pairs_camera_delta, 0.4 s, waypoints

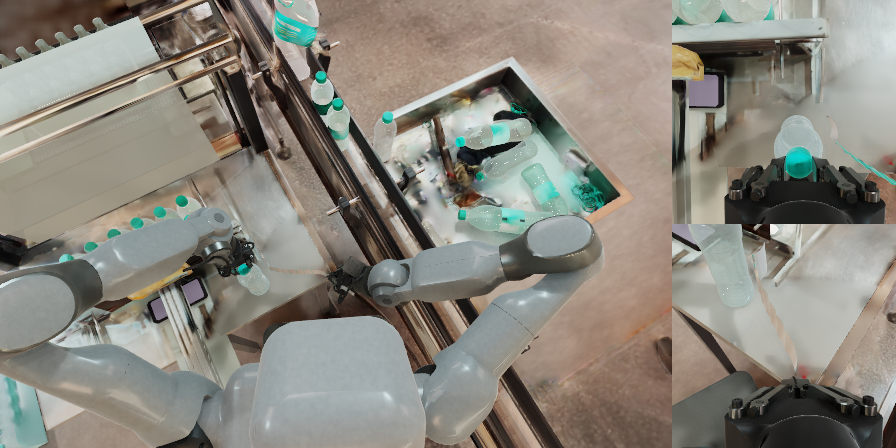R -22 154 1141, -47 9 88, 42 -85 31, 2. L -243 121 1037, 1 35 94, 86 -48 17, 30. Camera 1214, -1 -35 -94

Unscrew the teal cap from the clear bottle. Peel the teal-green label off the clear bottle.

R: position x=+8 y=+1 z=+1 rotation rx=-0.1 ry=+0.1 rz=+0.2 grip=-2 | L: position x=+0 y=+0 z=+0 rotation rx=+0.0 ry=+0.1 rz=-0.1 grip=-12
